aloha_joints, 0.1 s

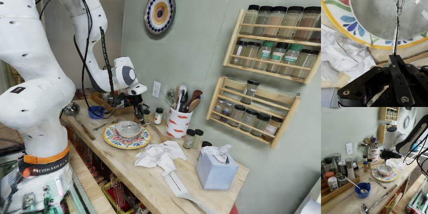R joints -37 -16 52 -159 -27 161 83, 434 54 112, 30 -30 -91, 69 72 -1, 5. Camera -77 -514 521, 69 62 -37, 71 -68 18
[-0.651, -0.281, 0.900, -2.767, -0.478, 2.804, 1.446, 0.06]

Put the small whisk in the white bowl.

[-0.825, -0.212, 1.043, -2.744, -0.620, 2.847, 1.563, 0.00]
